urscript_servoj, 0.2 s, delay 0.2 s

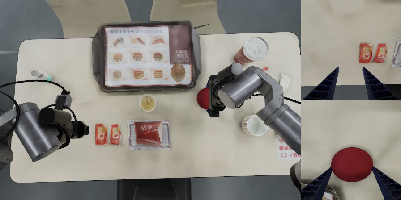R joints -55 -50 63 -76 -71 67 38, 389 -232 14, 0 0 -100, -100 0 0, 90. L joints -31 69 -38 -123 66 88 34, 261 263 114, -1 -1 -100, 3 -100 1, 54. Camera 299 2 860, 10 0 -100, 0 -100 0
servoj([-0.9555, -0.8645, 1.1022, -1.3330, -1.2306, 1.1612, 0.6678]) # right
rq_move(33) # right
servoj([-0.5361, 1.2042, -0.6711, -2.1473, 1.1560, 1.5297, 0.5860]) # left
rq_move(123) # left

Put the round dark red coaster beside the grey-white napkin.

servoj([-0.9655, -0.9215, 1.0928, -1.4446, -1.2398, 1.2054, 0.7232]) # right
rq_move(49) # right
rq_move(125) # left
